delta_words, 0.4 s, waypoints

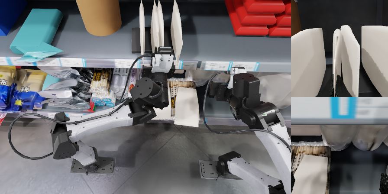R 312 606 416, 3 55 84, 100 2 -5, 94. L 33 436 442, -2 -19 98, 100 8 4, 2. Camera 915, -1 86 51, 100 1 0

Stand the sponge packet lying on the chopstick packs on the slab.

R right 0 L left 13 up 14 near 5 tipaway 1 tipright 3 close 2
